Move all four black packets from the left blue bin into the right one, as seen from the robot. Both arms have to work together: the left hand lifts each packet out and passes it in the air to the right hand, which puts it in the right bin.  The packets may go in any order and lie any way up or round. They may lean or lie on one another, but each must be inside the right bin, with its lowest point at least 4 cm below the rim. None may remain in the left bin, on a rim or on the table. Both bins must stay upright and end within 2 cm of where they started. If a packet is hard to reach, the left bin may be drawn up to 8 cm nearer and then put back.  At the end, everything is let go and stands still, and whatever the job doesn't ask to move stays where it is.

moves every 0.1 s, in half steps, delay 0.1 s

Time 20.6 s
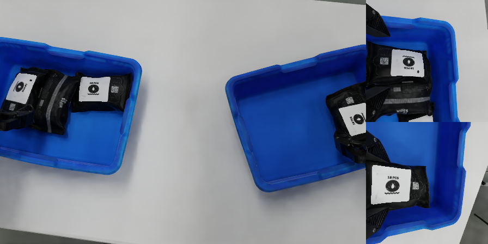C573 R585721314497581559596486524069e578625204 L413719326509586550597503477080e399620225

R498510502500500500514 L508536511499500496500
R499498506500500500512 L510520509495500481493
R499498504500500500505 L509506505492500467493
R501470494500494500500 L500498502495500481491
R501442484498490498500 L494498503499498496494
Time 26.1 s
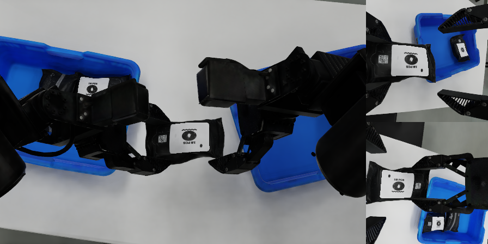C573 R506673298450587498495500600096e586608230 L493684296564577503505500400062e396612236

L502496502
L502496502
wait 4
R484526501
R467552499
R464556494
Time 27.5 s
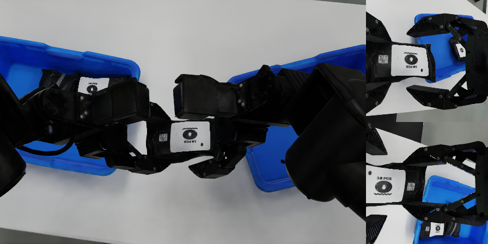C573 R500684297450587498495499600083e579612231 L493683297564577504505500400062e396612236

R500500500500500500466
R498502498498500500475
R498502498498500500475
R498502498500500500475 L500498500500502498537
L498496500500502498537
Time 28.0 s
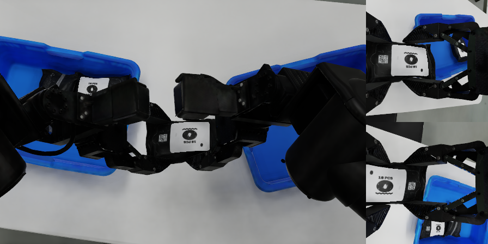C573 R500684298450587498495500600065e579612231 L493683297564577503505500400064e396612236

L484482501500500500531
L469472499500500502513
R524506508500514500490 L450464502498488502500
R548510518502528500490 L438464504496476503500
R547510515502524500490 L447476501496480503500
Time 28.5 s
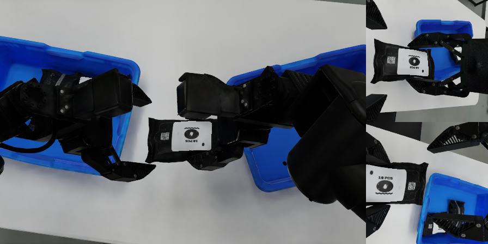C573 R502685299450587502501499600065e580612229 L487676298564576507510500401098e391610235

R547510515502524500490 L450506504496476503500
R556512521504532499490 L441528514496466503500
R569514523504538499490 L431542513495464505500
R568514521504538499490 L433544513492464503500
R542508511502522500490 L460528505494478501500
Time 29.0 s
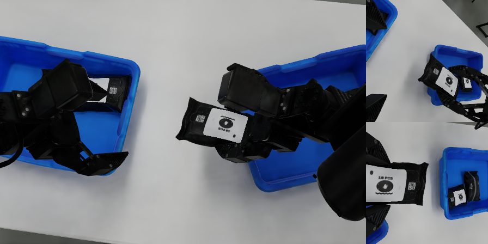C573 R517688305454587518529496596065e584614222 L473678303558578523537500407098e386609227

R540508512502522500490 L458530505494478503494
R554510521504530499490 L448534515496470503494
R543510513502522500490 L461528507496478501495
R542510511502522500490 L460532503494478501500
R556510519504532499490 L448536515494470503500
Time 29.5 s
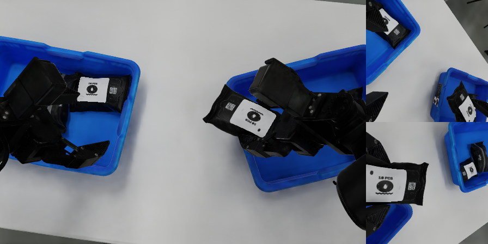C573 R528690309459586530549493587065e585617216 L463684307551579533556499417093e386612221

R540508512502522500490 L461530507494478503500
R538508512502522502490 L464528504494478501500
R552510522504532499490 L450534514496468501500
R543510513502524500490 L461530507496478501500
R538510512500522502490 L464532502494478501495
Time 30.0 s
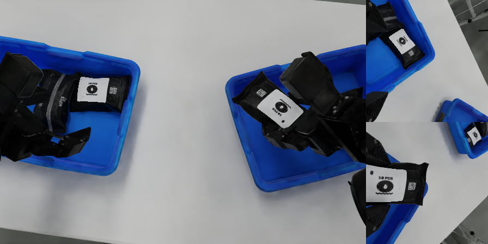C573 R540692313469586541568490573065e584620211 L451690312541581542574499432093e388616217

R556510521502530500490 L450534514494470503495
R543508513502522500490 L464528506496478501500
R540510512502522500490 L466528506496478501500e526522484
R556512519504532499490 L450534514496468501500
R543510513502524500490 L465528508496478501500
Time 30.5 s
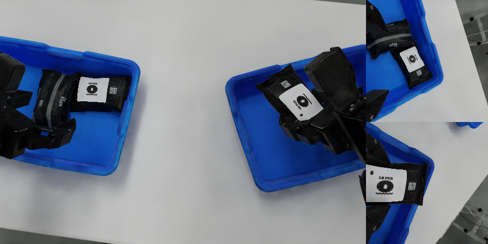C573 R551695317479585549582488556065e580622209 L441695316529582549587499450088e393620214

R538510512502522500490 L470534505496478499500
R548510518504526499490 L465538512496474501500
R543510513502524500490 L473536507496478501500
R532508509500518500490 L491534506496484501500
R524504508500514502490 L495534509498486500500
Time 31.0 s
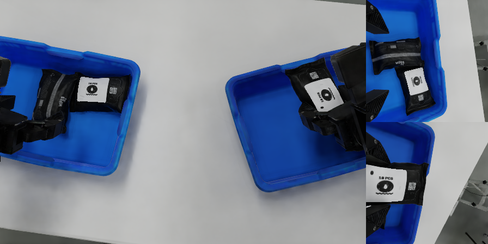C573 R562697321490584554592487538065e575625209 L432703319518584551595500468088e400624213

R524502508502512500490 L501532508498490498500
R520500509502510500490 L499526506498492500500
R515502506502508500490 L499522504498492500500
R515502506500506500490 L502520502498494500500
R513502504500506500490 L498518502500494500500
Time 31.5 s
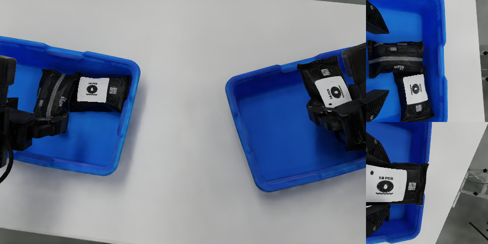C573 R566698322495583555595487530065e573626209 L432709321513585552597499477088e405627215

R513500508502506500490 L499516504
R512498508502506500490 L498518500498496500500
R511498506 L500514500
R507498505 L502508500
R505496505 L502506498
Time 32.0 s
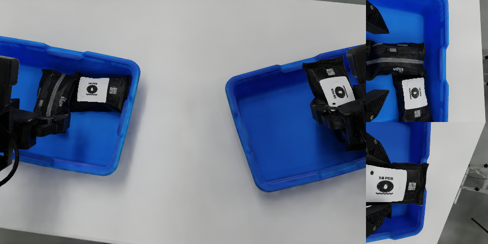C573 R568699323497583555596487526065e572626209 L432712322511585552598500480088e408627216

R503496504 L501504496
R503496506 L501504496
R503496506 L501504496
R503496504 L501504496
L502504498
L500504498
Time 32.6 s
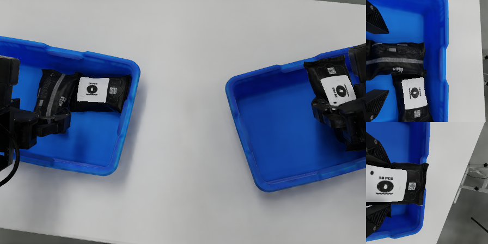C573 R569699323497583555596486526065e572626210 L432712322511585552598500480088e408627216

hold
hold
hold
R496530501 L499514504500496500500
R494560501 L497530507500494500500
R491574493498502500490 L499534506500494500500
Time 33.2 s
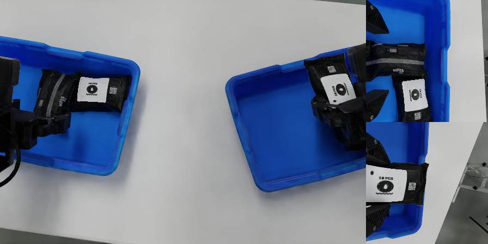C573 R569701324497582557596486525065e571626210 L431715323510585552598500481088e409628217

R491572495 L501534508
R489574498 L504534512
R491564497 L503530508
R493552497 L504532512
R498546500e498492525 L504542513
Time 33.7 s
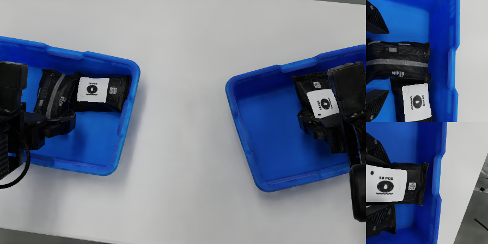C573 R567718324497583556596486525065e566626213 L431723324509585553599500483088e413628220

R498532498498500500514e505492519 L503530508
R503518493498500498512 L502512502
R505512491498500498510 L501500504500500500460
R501506496 L503500504500500500460
R500476486498496500500 L503498504500500500460
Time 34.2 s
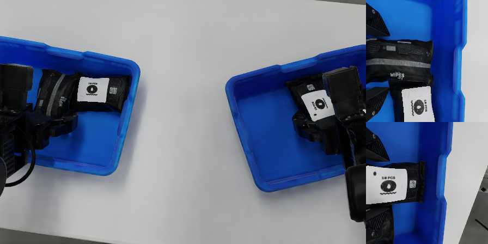C573 R567723324498583556596486525075e567625216 L432728326509585553599500483072e415628224

R499446480498492500500 L502500500500500500477
R498434478500490500500e552496457 L500502498498500500482
R493438471498486500500e553492463 L500502498498500500482e491496506
R489438469496482499500 L500502498500500500482e488496504
R483440472496482501500 L497502496
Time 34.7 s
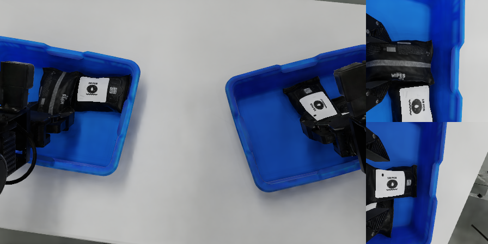C573 R566709320493583555594487533075e576624209 L432728326509585553599500483059e414627224

R472454476498480500500 L496474488500504500490
R464466478498478500500 L497444480500508498490
R457474475496476501500 L493426483502508500490
R475484484496484501500 L492454489
R474488488498484500505 L498454486502506500490
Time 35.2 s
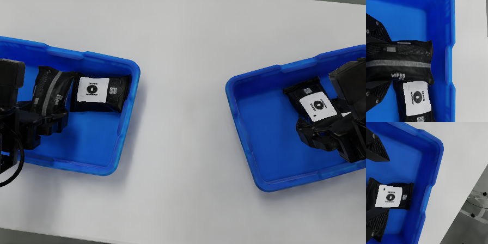C573 R559698315483584551586488549075e584621206 L431718323511585552598500479059e407627219

R464484488498480500505 L501442480500510498490
R455480485496476501500 L497426482502512500490
R472486492498484500500 L498452488502508500490
R470484493498482498500 L518458485504514497490
R457482485496474501500 L536452474501524496490
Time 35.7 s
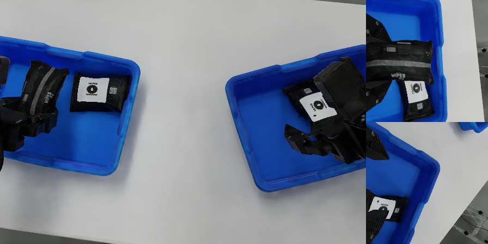C573 R551694312475585546578490562080e588618207 L431705320516584552596499471059e400624215

R455478487498476500500 L535450476502524498490
R455476485498474500505 L545466476502530500490
R440472482496466501505 L564476473502536498490
R462480490498478500500 L544484485502524498490
R462480492498478500500 L545484489504524497490
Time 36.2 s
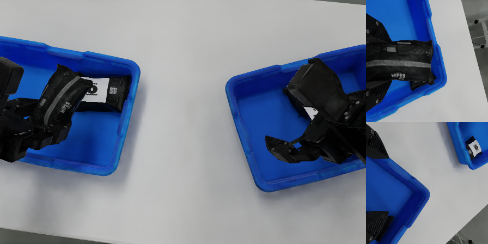C573 R539688308464586536561492579083e591614212 L442696314530583547586497450059e392620214

R448476482496468501500 L562484482504534497490
R460478490500478500500 L548488484502524498490
R462478490498478498505 L545486489502524500490
R448478480496470499505 L562484482504534497490
R460480492500478500500 L548486486504524497490
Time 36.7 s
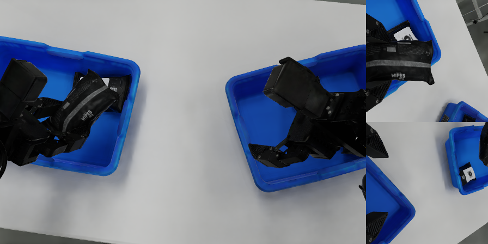C573 R528683304457587525542495591086e592611217 L454693310541582540572497431059e390616218

R460480490498478500500 L542488485502524498490
R448476482494468501500 L560486480502534498490
R460478492498478500500 L544488487502524498490
R464480494500480500505 L543488489502522498490
R448476482496470501505 L558486480504532497490
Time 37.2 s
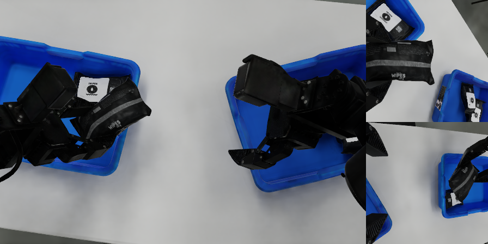C573 R518677302452587513522497598089e591608224 L466690306551580531555497416059e389614223

R460480488498478500500 L546488484502524498490
R460480492498478500500 L542488485502524498490
R448476482496470501500 L558486480502532498490
R460480490498478500500 L544490485502522498490
R488492500500494500500 L541488489501520496490
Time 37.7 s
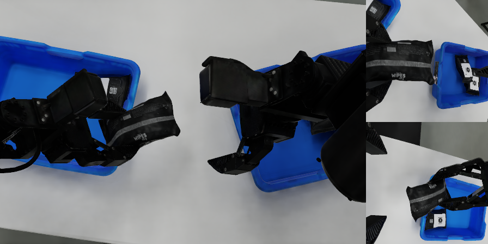C573 R506672298450586500499500600093e588605231 L478687302559579519533498405059e391612229

L542492483502524498490
L546490484502524498490
L529492491502514498490
L523494492500512498490
L522496488500512498490
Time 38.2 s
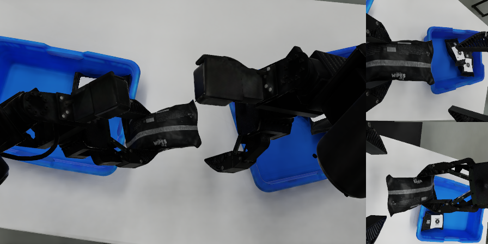C573 R505671298450587499497500600093e587605232 L486685300562578510517500401059e394612234

L525494490500512498490
L521496490500510498490
L519496493500508498490
L517498491500508498490
L517498491500508498490
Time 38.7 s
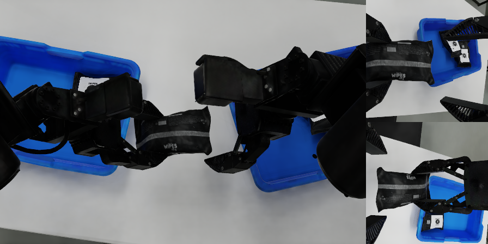C573 R505671298450586499498500600093e587605232 L491684298563577505508500400059e396612236

L514498489500508498490
L511498492500506498490
L505500495
L501500496
L501502494
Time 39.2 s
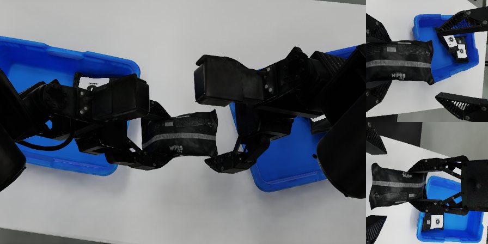C573 R505671298450587499498500600093e587605232 L493683298564577503504500400059e397612238

L501502494
hold
hold
hold
hold
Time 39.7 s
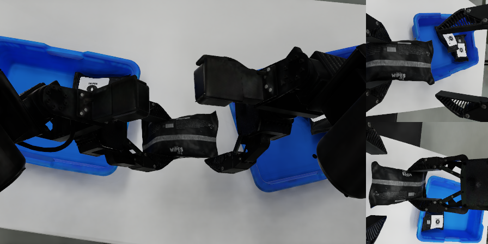C573 R505671298450587499498500600093e587605232 L494683297564576502503500400059e396612238

R486526500
R469554499
R462562492498496500500
R468548493
R477536498
R488518498500500500460
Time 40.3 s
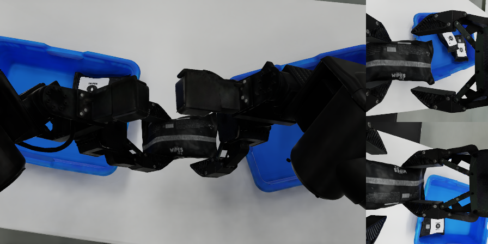C573 R500682298450587499497500600093e581609233 L494683297564576502503500400059e396612238

R495504497500500500460
R498496500502500500460
R498496500502498500469
R498498500500498500480
R498498500500498500481
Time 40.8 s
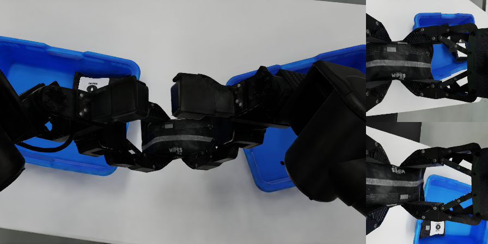C573 R499683297450587499497500600059e580609233 L493683297564577502503500400059e396611238

R498500500500500500481 L502496500500500500540
R498498500500500500481 L500494500500500500540
L486480500500500500533
L472470501500500500515
R519504503502512500490 L449468512505500507500
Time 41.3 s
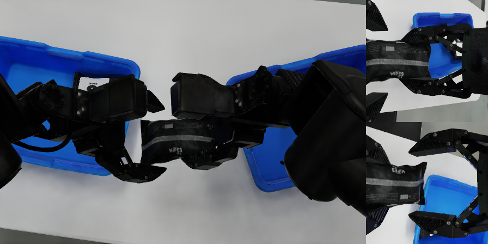C573 R499684297450587499497500600059e581610232 L492681297565576502503500400096e395610238

R540510508504524497490 L435472521509500515500
R541512503502524498490 L443478522507500515500
R533510501502522500490 L455506532507500515495
R535510502502524500490 L459534543509500517495
R541512501502524500490 L459546545509500519500
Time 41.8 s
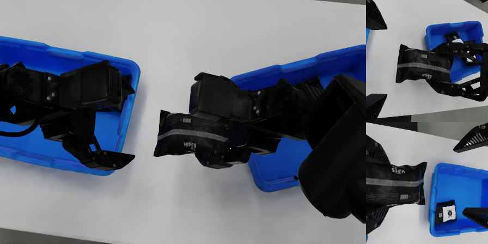C573 R507685300452587510515497599059e584611227 L480678302556583506502506400097e390605239

R541512501502524500490 L461544543509500519495
R541512501502526500490 L461544545509500517500
R539512502502526498490 L461544545507500517500
R539512502502526498490 L459544545507500517495
R539512502502526500490 L461542545509500517500
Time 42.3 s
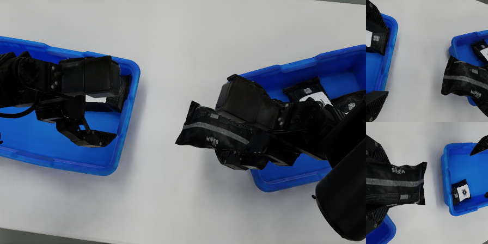C573 R517688301457588523536494593059e587614219 L470689314543590513500514401091e394605243

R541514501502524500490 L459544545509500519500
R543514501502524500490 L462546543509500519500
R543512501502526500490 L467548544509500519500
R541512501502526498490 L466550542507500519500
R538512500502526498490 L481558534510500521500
